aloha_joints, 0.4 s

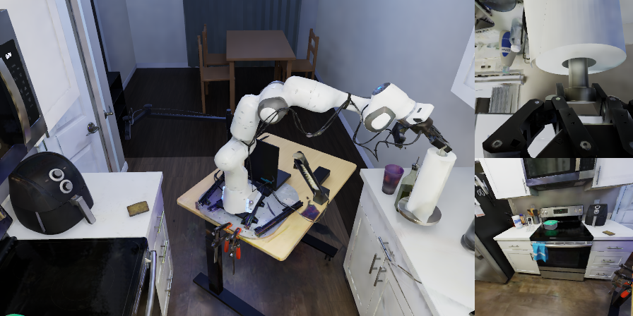R joints 94 16 17 -89 -12 159 7, -270 782 450, -27 76 -59, -94 -34 -1, 37. Camera 1107 802 1160, -67 -48 -56, -58 81 0
[1.636, 0.288, 0.303, -1.562, -0.205, 2.782, 0.116, 0.42]

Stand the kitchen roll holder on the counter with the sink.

[1.692, 0.437, 0.230, -1.505, -0.298, 2.894, 0.215, 0.00]
